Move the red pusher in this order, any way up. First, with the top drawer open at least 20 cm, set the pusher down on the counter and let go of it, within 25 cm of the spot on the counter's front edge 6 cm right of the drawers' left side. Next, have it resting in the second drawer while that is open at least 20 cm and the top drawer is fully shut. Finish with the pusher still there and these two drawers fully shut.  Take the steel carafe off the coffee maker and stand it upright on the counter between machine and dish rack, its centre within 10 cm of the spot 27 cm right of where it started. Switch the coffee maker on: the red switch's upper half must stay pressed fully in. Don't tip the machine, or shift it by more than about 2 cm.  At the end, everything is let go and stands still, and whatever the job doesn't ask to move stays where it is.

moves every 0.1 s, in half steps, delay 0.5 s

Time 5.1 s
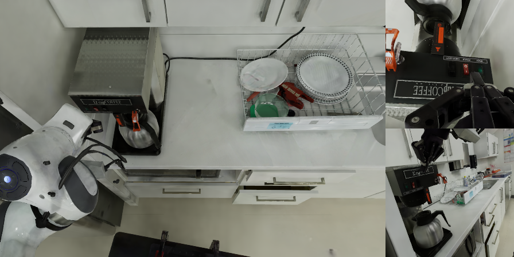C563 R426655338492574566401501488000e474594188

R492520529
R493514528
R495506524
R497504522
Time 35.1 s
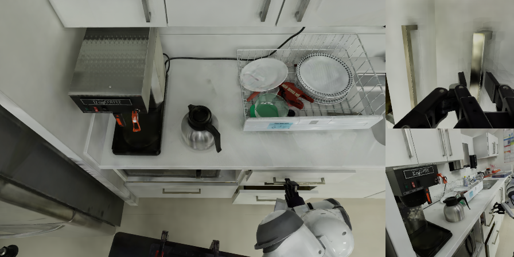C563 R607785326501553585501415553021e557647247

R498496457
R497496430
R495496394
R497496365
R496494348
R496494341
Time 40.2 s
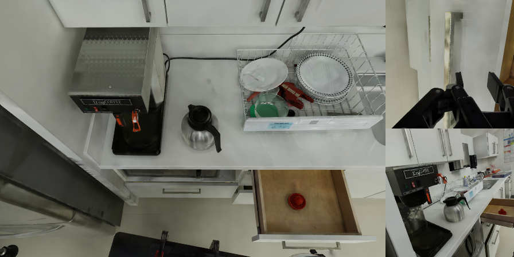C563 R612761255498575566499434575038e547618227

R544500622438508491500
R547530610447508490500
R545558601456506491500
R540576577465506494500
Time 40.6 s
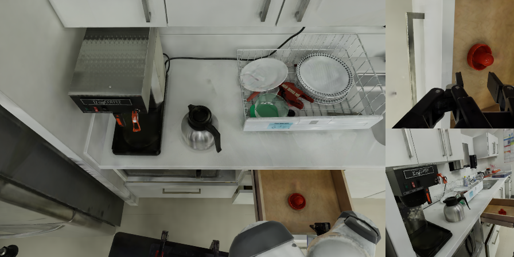C563 R611753275496592538499462592038e533610241

R537584560474504495500
R534570539481504494500
R530552527486502495500
R525530514492502496500
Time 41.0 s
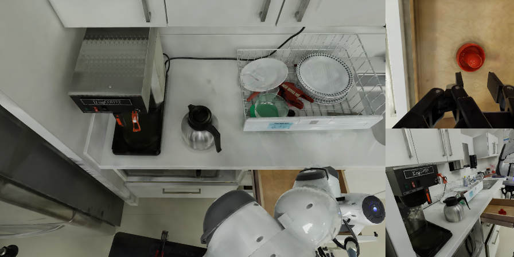C563 R613752296497599513499487599038e528615255

R522516506495502496500
R516506501
R514504499
R510504500
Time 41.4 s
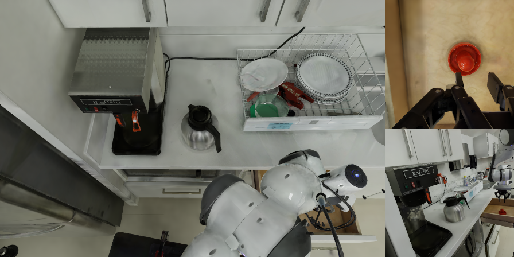C563 R615762304498600502500498600038e528625265

R509506498
R506508498
R504506499
R503504500
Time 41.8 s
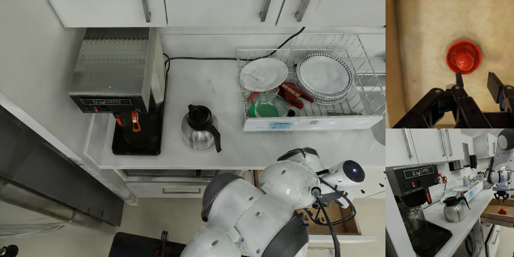C563 R617763305498600501500499600038e529629268

hold
hold
hold
hold
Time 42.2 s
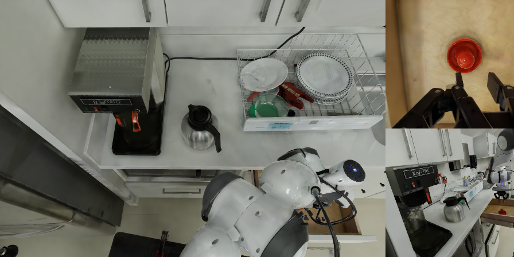C563 R617764305499600500501500600038e529629268

R503512500502500499520
R500526500502500499520
R498558501500500500517
R497588502502500499508
R496600505
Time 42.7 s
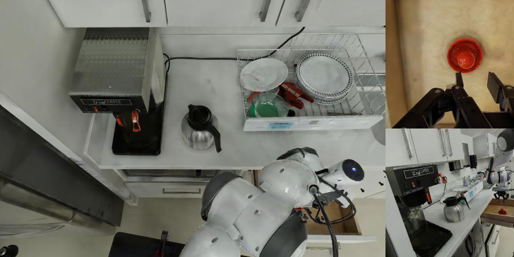C563 R617764305499600499501501600038e529630269

R499602508
R503586508506502501500
R506570511507502502500
R507554512507502502500
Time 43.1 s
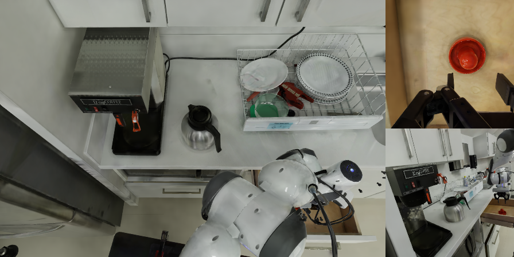C563 R617768304500600498500502600058e530633270

R508544514508502504500
R505532514510502503500
R505524514510502503500
R504514512508502501500
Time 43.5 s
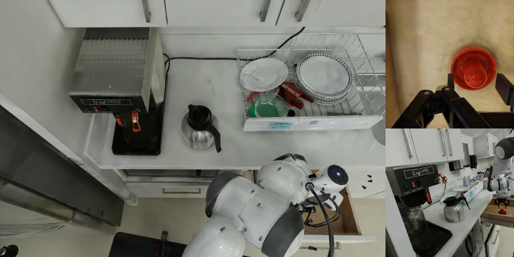C563 R616782303501600496500504600057e532640272

R501508512508500501500
R501506512508500501500
R500504510507502502500
R500504510507502502500
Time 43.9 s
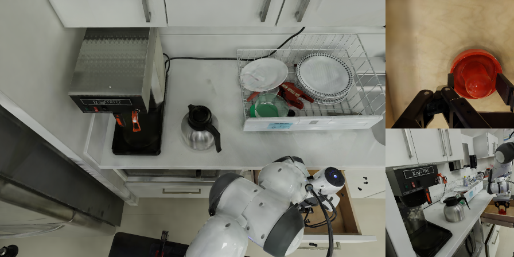C563 R617787303501600496501504600057e534645273

R500504507507500502500
R501504504
hold
hold
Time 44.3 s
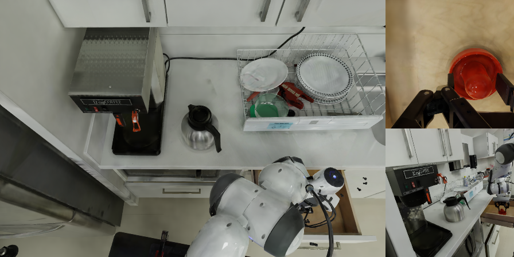C563 R617788304501600497501503600057e535645273

hold
hold
hold
hold
